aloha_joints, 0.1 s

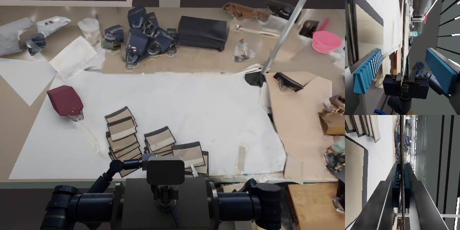R joints 123 -73 -46 99 -67 -110 -153, 285 -154 127, 96 30 0, 0 1 100, 4. L joints -82 -91 128 -105 -66 46 -19, 327 -10 134, 17 -98 -11, 2 -11 99, 52. Camera -144 -6 1350, 55 -2 -84, -1 -100 2
[-1.429, -1.583, 2.242, -1.838, -1.150, 0.799, -0.339, 0.57, 2.147, -1.271, -0.805, 1.723, -1.171, -1.912, -2.669, 0.05]

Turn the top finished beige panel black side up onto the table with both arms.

[-1.450, -1.633, 2.272, -1.784, -1.113, 0.776, -0.342, 0.55, 2.148, -1.271, -0.806, 1.723, -1.170, -1.913, -2.669, 0.00]
